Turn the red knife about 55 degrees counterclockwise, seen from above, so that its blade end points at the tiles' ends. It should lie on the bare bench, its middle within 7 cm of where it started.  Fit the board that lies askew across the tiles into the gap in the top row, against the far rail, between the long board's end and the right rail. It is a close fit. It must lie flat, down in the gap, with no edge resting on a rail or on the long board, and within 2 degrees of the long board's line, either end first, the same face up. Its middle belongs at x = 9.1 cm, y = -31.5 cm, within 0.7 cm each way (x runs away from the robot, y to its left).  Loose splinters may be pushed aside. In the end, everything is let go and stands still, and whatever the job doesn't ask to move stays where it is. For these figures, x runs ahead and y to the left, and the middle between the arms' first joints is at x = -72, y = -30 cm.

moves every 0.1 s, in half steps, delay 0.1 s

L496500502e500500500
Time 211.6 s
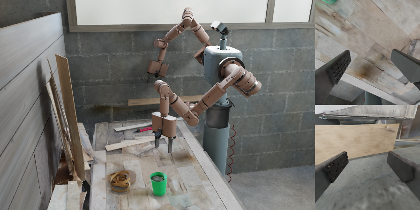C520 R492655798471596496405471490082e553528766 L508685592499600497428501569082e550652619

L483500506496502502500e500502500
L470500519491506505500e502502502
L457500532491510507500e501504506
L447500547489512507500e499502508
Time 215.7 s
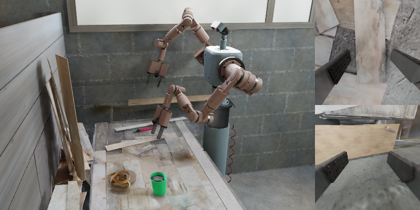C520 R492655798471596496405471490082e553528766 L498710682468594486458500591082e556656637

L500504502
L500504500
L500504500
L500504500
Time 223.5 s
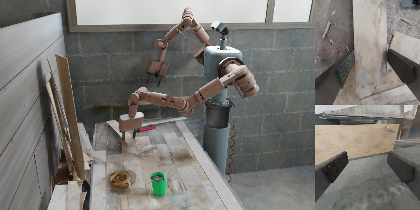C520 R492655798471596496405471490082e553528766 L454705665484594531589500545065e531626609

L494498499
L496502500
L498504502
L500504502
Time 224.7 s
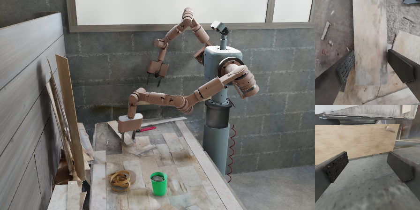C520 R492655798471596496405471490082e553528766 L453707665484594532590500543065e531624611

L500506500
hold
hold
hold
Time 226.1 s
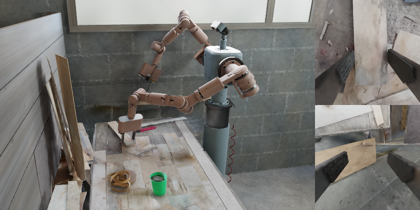C520 R468657779452587487412452507082e548531766 L453708665484593532590500543065e531625611

R421506424474528518500e471520505
R428508427475532514500e471520505
R436510432473536510500e471522505
R448516437471540505500e471524505
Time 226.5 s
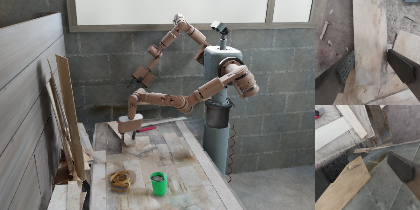C520 R451657763438577484424446535082e542535767 L453708665484593532590500543065e531625611

R459522442470542501500e469524507
R475528445470542495500e471526507
R489534447469544489500e473524508
R499538450471540487500e473524508
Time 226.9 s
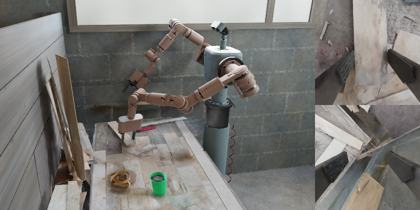C520 R443662752434574488440457568082e536540768 L453708665484593532590500543065e531625611

R510540453471538483500e475524508
R521540452472536479500e477522510
R525538452474532479500e479522510
R526532454478528480500e481520506
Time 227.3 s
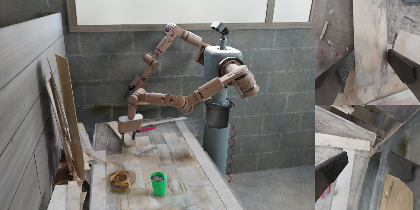C520 R446669741440580490458480589082e531545770 L453708665484593532590500543065e531625611

R526528458482522480500e486516505
R523522464484518482500e488514503
R519516474487514487500e492510503
R512508483493508493500e496506502
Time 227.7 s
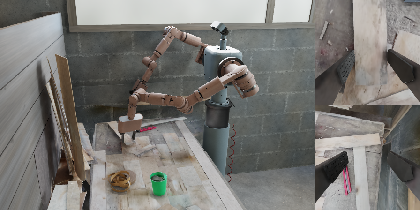C520 R450674733450585487471497596082e528548771 L453708665484593532590500543065e531625611

R505504494e498502500
hold
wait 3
L500506500
L498512500
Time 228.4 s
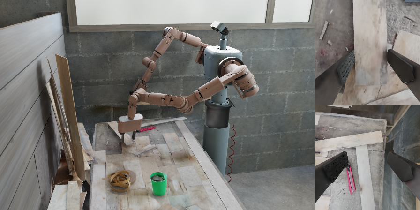C520 R452675732451586486473500596082e528549771 L453708665484593532590500543065e531625611

L498516500502502498490
L498516500
L498506500
L500502502
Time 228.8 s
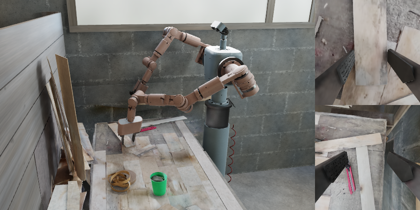C520 R452675732451586486473500596082e528549771 L453711664485593533591499542065e530624614

L500506500
L498506500
L500504500
hold
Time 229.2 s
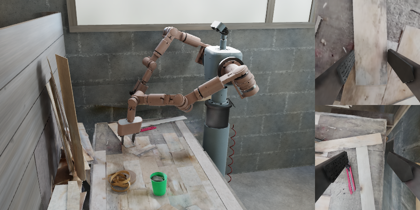C520 R452675732451586486473500596082e528549771 L452712664485593533591500542065e530623614

hold
L500502500500500500518
L500502498500500500518
L500500500500500500507
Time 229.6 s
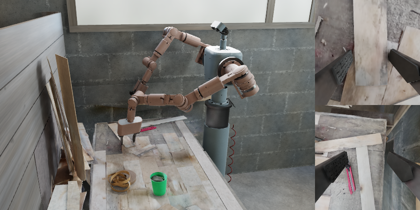C520 R452675732451586486473500596082e528549771 L452712664485593533591500542078e530623614

hold
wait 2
L500490500
L500480500
L500474498
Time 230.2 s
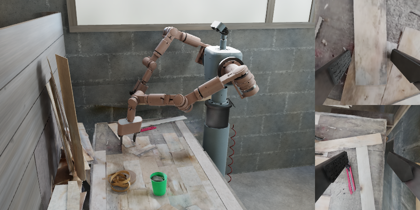C520 R452675732451586486473500596082e528549771 L452711665485593533590499543081e530623614

L498472498e496488482
L498484498e495488487
L498494496
hold
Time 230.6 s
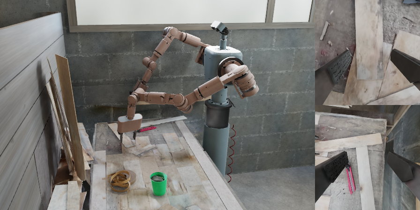C520 R452675732451586486473500596082e528549771 L453707664485593533591499542081e530622611

hold
hold
hold
L486498501506492503468
L474496502512482505468
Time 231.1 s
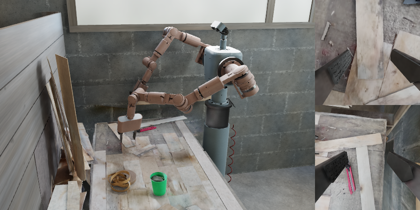C520 R452675732451586486473500596082e528549771 L452707664484593533590499543072e530623610

L472498501514480505487
L474500500511482507500
L474500500511480507500
L474502500511480509500
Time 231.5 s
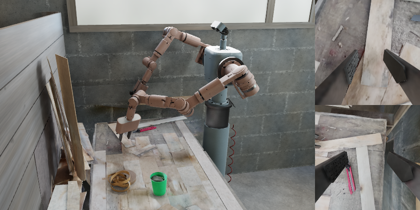C520 R452675732451586486473500596082e528549771 L446706665475589539583498556050e532627606

L474502500511482509500
L474500500509482509500
L474500500509480509500
L474502502509482509500
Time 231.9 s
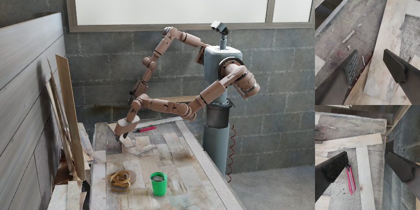C520 R452675732451586486473500596082e528549771 L440706665463583541573498568050e535633603

L474502500509482509500
L474500500509480511500
L474502500509480511500
L476502502507482511500
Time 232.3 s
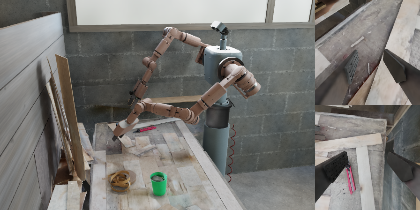C520 R452675732451586486473500596082e528549771 L434706665451577541562498578050e538639602

L476502504507482511500
L476500504507482513500
L476502502507482513500
L478502502505484513500
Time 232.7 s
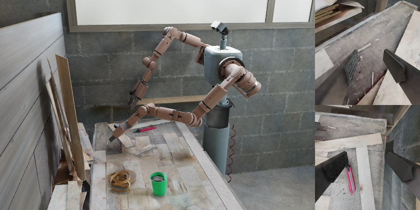C520 R452675732451586486473500596082e528549771 L428705665439570537550498587050e542645603

L488502503503490506500
L489502505503490506500
L484500503503486508500
L486504503501488508500e507510515
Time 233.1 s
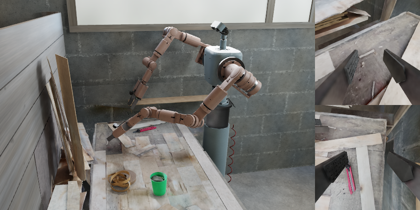C520 R452675732451586486473500596082e528549771 L424705666431565533541498591050e545649607

L486502505503490508500e505506513
L486502503501492508500
L490504501501492506500
L492502503502492504500
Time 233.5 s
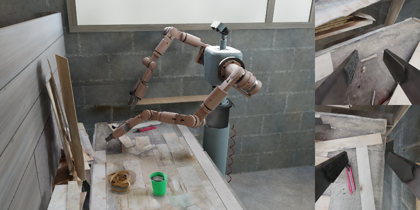C520 R452675732451586486473500596082e528549771 L421705666425560528534498594050e547652611

L494502503502494504500
L494502503
L494504501500496502500e494494499
L492502501500494502500e494494499
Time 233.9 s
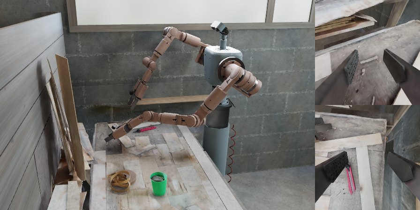C520 R452675732451586486473500596082e528549771 L420706666423558526529497596050e548653614

L494502499498498504500
L494502499
L494500501502498502500
L494502501502496502500
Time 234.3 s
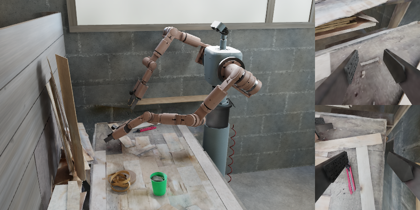C520 R452675732451586486473500596082e528549771 L418706667421556524527498596050e547652615

L496502502
L498502502e493494493
L498504502e491492489
L496504500
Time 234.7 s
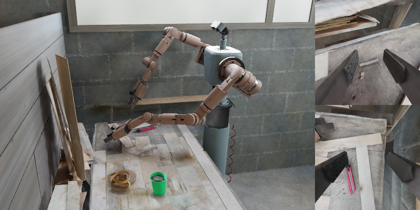C520 R452675732451586486473500596082e528549771 L418707667420556523525496597050e547652616

L498504498
L498502500
L498502502
L498504502
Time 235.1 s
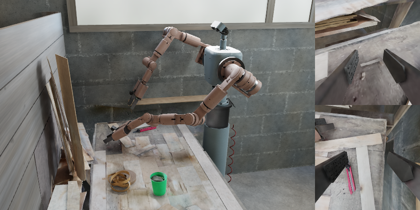C520 R452675732451586486473500596082e528549771 L417708667420556523526497597050e546651616

L496504500e493492493
Le493492491
hold
hold
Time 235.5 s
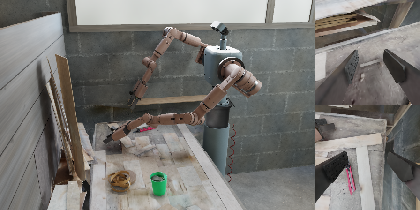C520 R452675732451586486473500596082e528549771 L417709667420556523526497597050e545650616

hold
L502502500498500502460
L502508502494500503460
L502512500496500502474
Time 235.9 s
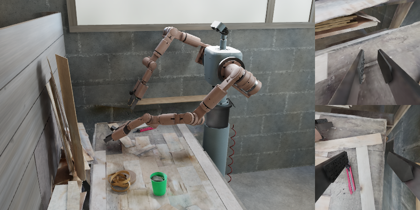C520 R452675732451586486473500596082e528549771 L417709667420555522526499597020e545650616

L502512502500500500486
L502510502
L502508502
L500506502e493492493
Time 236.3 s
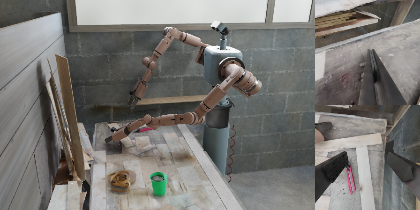C520 R452675732451586486473500596082e528549771 L417711667419555521526500597000e546650617

L500506500e491490491
L500506498
L500506498
L502504496
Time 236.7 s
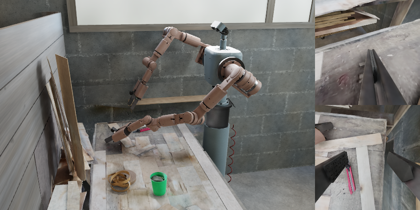C520 R452675732451586486473500596082e528549771 L417711668419554522526500596000e545649617

L503504492
L505504484
L508504479
L509504473
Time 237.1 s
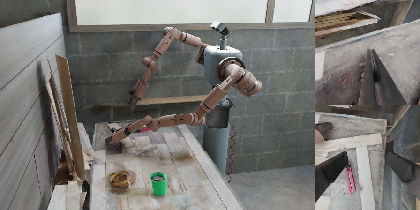C520 R452675732451586486473500596082e528549771 L417711666419554523526499596000e545650615

L509504471
L509504469
L509504471
L509504471
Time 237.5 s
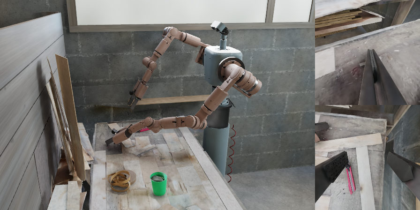C520 R452675732451586486473500596082e528549771 L419711661419554523526499596000e547652608

L511504469
L511504469
L509504471
L509504471
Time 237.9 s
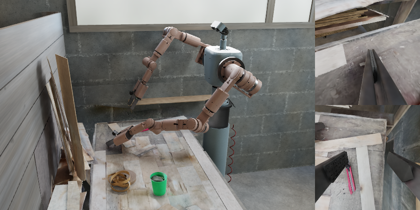C520 R452675732451586486473500596082e528549771 L420711655419554522526499597000e549653602

L509504471
L509504471
L511504469e516512481
L511504469e516512483
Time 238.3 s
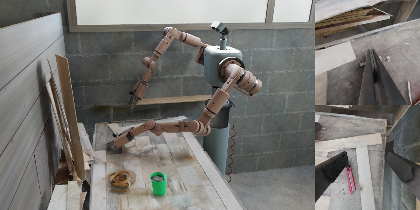C520 R452675732451586486473500596082e528549771 L422711650419554523527500596000e550654597

L509506471
L509506471
L511504471
L511504469
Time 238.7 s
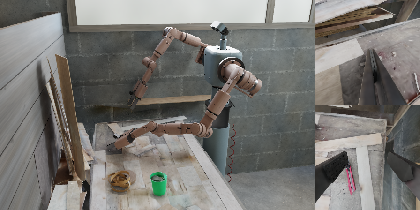C520 R452675732451586486473500596082e528549771 L424711645419554523526499596000e553656593

L509504469
L509504471
L509504471
L511504471
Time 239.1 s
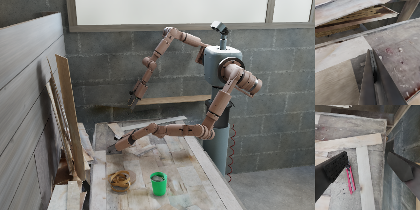C520 R452675732451586486473500596082e528549771 L425711639419554522526499597000e555656587

L511504471
L506504482
L503504492e506506503
L502492496e504504500
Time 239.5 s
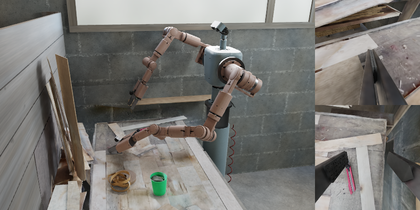C520 R452675732451586486473500596082e528549771 L427711635419554522526500596000e556656584

L502480498
L500482498
L504482498
L506476501
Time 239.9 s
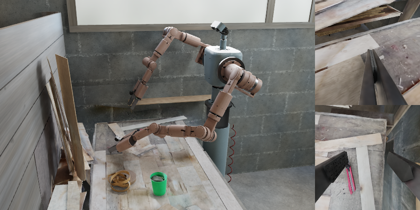C520 R452675732451586486473500596082e528549771 L427709634419555521525500597000e557655582

L508474503
L508474501
L510474501
L510474501e508506497
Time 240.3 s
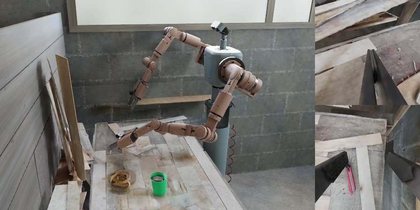C520 R452675732451586486473500596082e528549771 L429704634419555521525500597000e557654580

L510474501e508506499
L508474501
L508474503
L504486500
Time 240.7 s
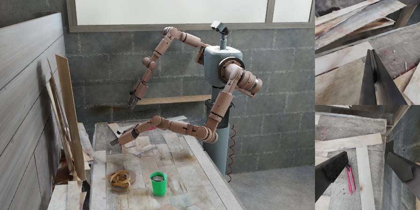C520 R452675732451586486473500596082e528549771 L431698634419555521525500597000e558655579

L500496500
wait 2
L504504504e502504504
L508512517498500500500e505512514
L517524532498498502500e510524527
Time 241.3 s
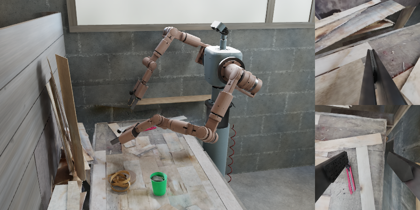C520 R452675732451586486473500596082e528549771 L432697635419555521525500597000e558655579

L525532551498498502500e516534540
L534538563496498502500e523542552
L541536574498496504500e530546563
L547532583499494506500e536548568
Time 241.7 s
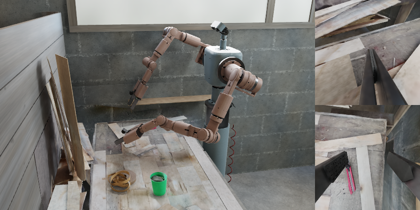C520 R452675732451586486473500596082e528549771 L437703645418554518523502597000e562662588

L550522587499494508500e541546574
L550510589501494510500e545542574
L550496587503494512500e547538575
L551488581505494513500e549532573
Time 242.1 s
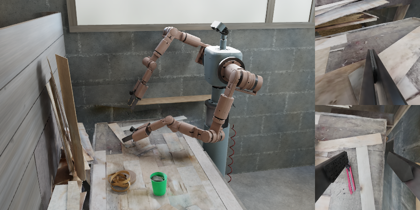C520 R452675732451586486473500596082e528549771 L447706662413548514518503598000e570671602

L546480573507492513500e546526569
L540476562505492511500e541518560
L534474549505494511500e534512549
L525478536505496509500e527508537
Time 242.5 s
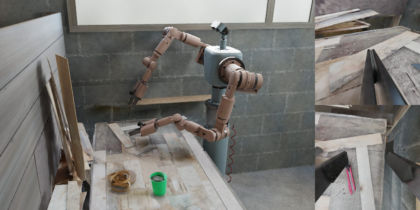C520 R452675732451586486473500596082e528549771 L455701676408539511512501599000e579675615

L516488522e516504524
L507496509e505502511
hold
hold
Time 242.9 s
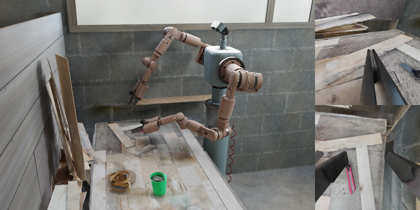C520 R452675732451586486473500596082e528549771 L458700680407537510510499599000e582677619

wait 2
R498502496e498504498
R491512485496498504500e492514497
R482526474491496507500e484528499
R475536468487498509500e476542498
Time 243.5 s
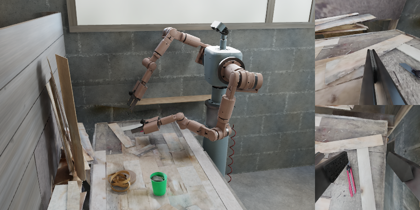C520 R450677730450585484473502596082e526551771 L458700680407537510510500599000e582677619

R469546463485498513500e472556497
R463552464484498517500e470566497
R460554472484500519500e468576501
R457554486480510520500e470584503
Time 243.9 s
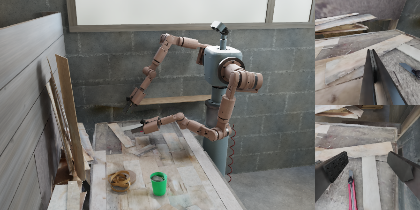C520 R442685722441576474469509595082e521563770 L458700680407537510510500599000e582677619

R462558498488506523500e474590500
R465554511492508525500e480592498
R472552523496510526500e486594499
R479550536500512526500e490592499
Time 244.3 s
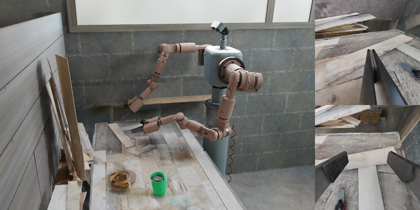C520 R433695722426561471472512595082e516581770 L458700680407537510510500599000e582677619

R488546545502514524500e496588500
R497540550504514522500e500580500
R501534550506512521500e504570500
R506528545506510517500e504558500
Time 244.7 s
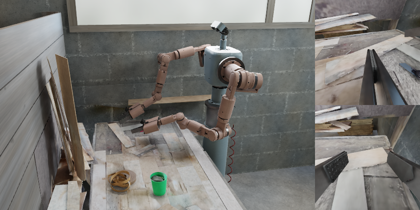C520 R430703731414546480480505598082e515598770 L458700680407537510510500599000e582677619

R507520533507508511500e504540500
R506512519503504506500e504522500
R503504508e502508500
hold
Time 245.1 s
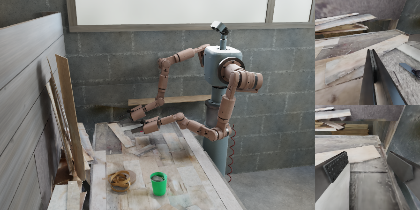C520 R431706737410540486484500599082e516606770 L458700680407537510510500599000e582677619

hold
hold
hold
R498502500500502500460 L500508500
R498504502500504500460 L498516500
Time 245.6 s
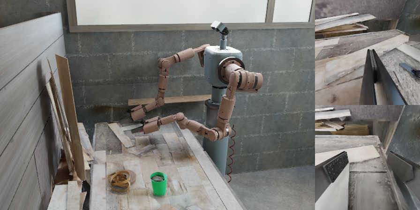C520 R431706738409540486485500599070e516606770 L458700679407536510510500599000e582677619

R498506502500502500460 L498518500
R498506500502502500460e495510516 L498516500
R498504500502502500470e492508517 L498512500
R498506502498502498488 L498510500
